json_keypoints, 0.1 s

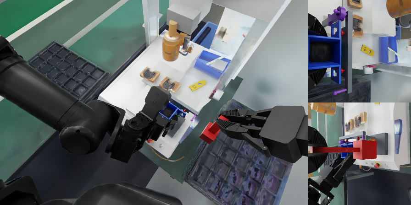R 324 -135 355, 27 63 -73, -92 39 -1, 10. L 375 2 188, 65 -29 -70, -39 -92 3, 50. Camera 160 -9 711, 42 12 -90, 26 -96 0
{"right": {"points": [291.2, -210.4, 442.1, 337.6, -140.9, 354.7, 309.7, -129.2, 354.4]}, "left": {"points": [296.9, 37.4, 272.0, 361.6, -30.4, 189.1, 388.7, 34.5, 187.1]}}

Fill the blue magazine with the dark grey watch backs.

{"right": {"points": [291.1, -210.3, 442.3, 333.0, -138.8, 354.9, 314.5, -131.0, 354.7]}, "left": {"points": [299.1, 36.1, 271.2, 366.3, -26.1, 188.5, 388.6, 27.0, 186.7]}}
